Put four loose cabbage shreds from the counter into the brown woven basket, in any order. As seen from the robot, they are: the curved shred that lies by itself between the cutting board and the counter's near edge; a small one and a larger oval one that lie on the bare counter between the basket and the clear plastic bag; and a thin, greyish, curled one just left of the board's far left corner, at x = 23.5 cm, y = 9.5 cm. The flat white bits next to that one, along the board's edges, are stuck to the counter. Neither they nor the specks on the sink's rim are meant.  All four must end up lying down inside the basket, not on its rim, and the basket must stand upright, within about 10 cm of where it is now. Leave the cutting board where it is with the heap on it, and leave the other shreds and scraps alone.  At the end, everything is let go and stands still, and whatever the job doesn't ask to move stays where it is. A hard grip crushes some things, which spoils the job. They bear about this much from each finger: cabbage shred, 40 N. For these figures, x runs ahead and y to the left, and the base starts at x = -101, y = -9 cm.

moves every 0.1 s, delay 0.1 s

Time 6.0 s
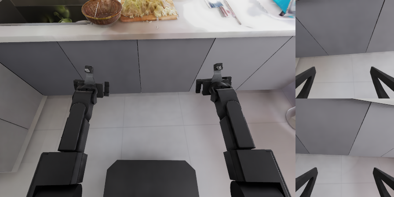C560 R573628351507553585599486501099e580605233 L435631348489555583599516503099e431606231

R499489500e499487500 L500488500e501487500
R499492500e499490500 L500491500e501490500
R499495501 L500494500
R499497501 L501496501
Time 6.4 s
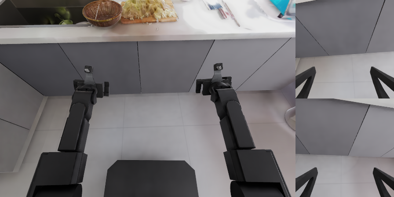C560 R574629350508553584599486500099e580606232 L435632348489555583599516502099e431607231

R499498500 L501498501
L501498501
R499498501 L501498501
L501498501
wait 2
L504495504501501499500e498498504
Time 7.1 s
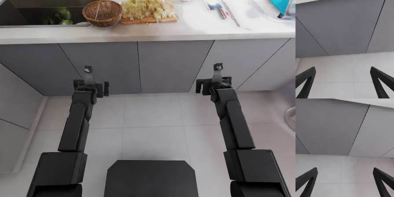C560 R574629350508553584599486500099e580606232 L435632348489555583599516502099e430607232

L514485515501504498500e493495515
L527471529502508496500e484490532
L538455541503513495500e475483548
L539447542501516496500e467474557
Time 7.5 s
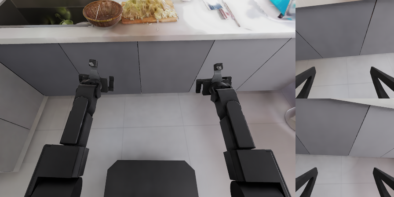C560 R574629350508553585599486500099e580606232 L445626355499555584599509495099e428604239

L542445537498518497500e464465562
L544448529495519500500e462456563
L537454518493519504500e462447560
L526462508489518507500e463441554
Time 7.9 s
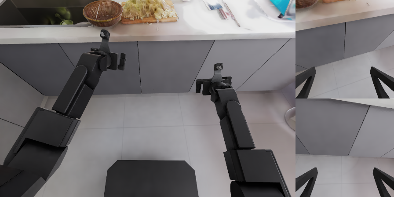C560 R574629350508553585599486500099e580606232 L465606368524560577596500471099e416591263

L512472499486515509500e465437546
L498480493485512510500e467436537
L486487488484508512500e470438527
L476492486484505512500e474444518
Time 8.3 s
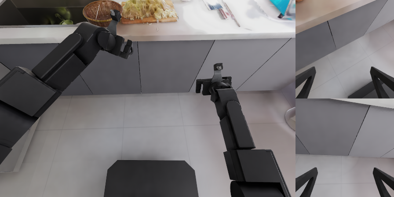C560 R573629350508553585599486500099e580606232 L472596366532577555588499452099e405568282

L475493486487503510500e479453511
L475495489490500508500e483464505
L482498491493500505500e489477501
L490499495497500502500e493489499
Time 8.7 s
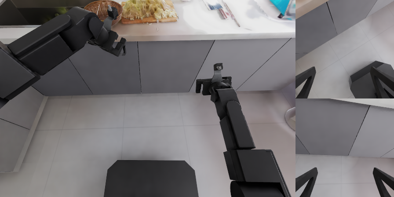C560 R573629350508553585599486500099e580606232 L465594362524589540586500448099e399552287

L493500497
L493500497
L493500498
L493500498
L493500498
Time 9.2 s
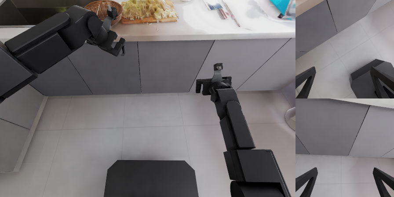C560 R573629350508553585599486500099e580606232 L465594361523589538586500448099e398551288

L495499499
L498499499
hold
hold
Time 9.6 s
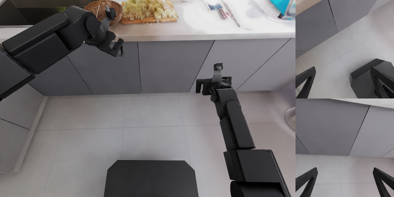C560 R573629350508553585599486500099e580606232 L463594361523590538586500449099e397550287

R499496500e502498500
R497487499500500498500e509496502
R492474497500498496500e519493503
R483459493500495495500e529488505
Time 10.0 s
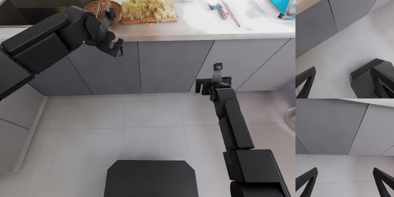C560 R572628349509554583599486499099e581605233 L463594361523590538586500449099e397550287

R484451485500495494500e539484506
R473451475499493496500e543480506
R462458462495490499500e543477507
R457467448491488500500e543475507
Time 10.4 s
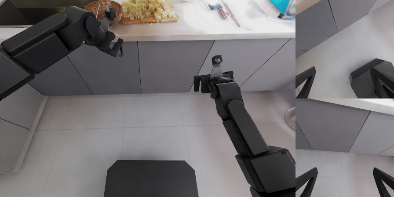C560 R564615341507560580598483504099e594600234 L463594361523590538586500449099e397550287

R461475436488488501500e542472507
R464483427485487503500e539471506
R471488422482487503500e535472505
R480491423482488503500e531473504
